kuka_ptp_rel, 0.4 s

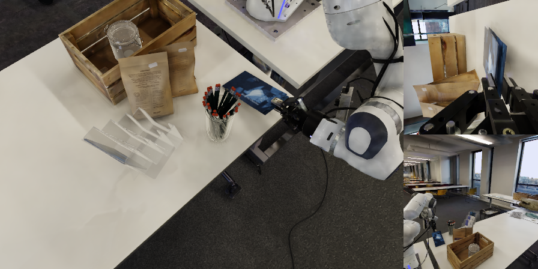R joints 44 57 24 -88 -40 67 85, 302 309 67, 0 -95 -31, 1 31 -95, 14. Camera 789 527 827, -31 -34 -89, -74 67 1

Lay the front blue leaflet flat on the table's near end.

PTP_REL {A1 -0.24, A2 0.03, A3 0.65, A4 0.93, A5 0.14, A6 0.72, A7 -0.16}
GRIP(13.8)
